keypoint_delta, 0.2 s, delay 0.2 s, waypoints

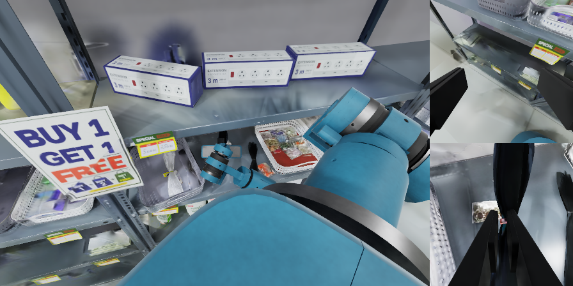R 22 659 579, 0 76 65, 100 1 0, 8. L -563 655 37, -59 62 52, 67 0 75, 72. Base. Head -49 46. Camera 772, 0 72 69, 100 0 0

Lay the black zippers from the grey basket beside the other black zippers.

R518515503508500500492500500 L500500501499499500499499500 B500500500 E501500
